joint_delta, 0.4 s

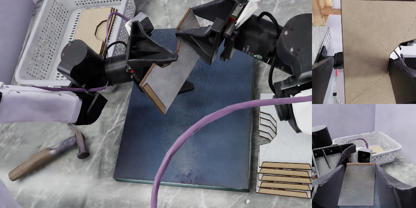R joints 17 93 43 72 -46 17, 362 -57 273, 40 88 26, 91 -41 -1, 49. L joints -26 112 50 69 55 -101, 313 -23 199, 15 -99 7, 8 9 99, 85. Camera -19 -189 717, 43 33 -84, 13 -95 -30

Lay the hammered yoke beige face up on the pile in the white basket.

R500500500500500500458 L500484503489491503501
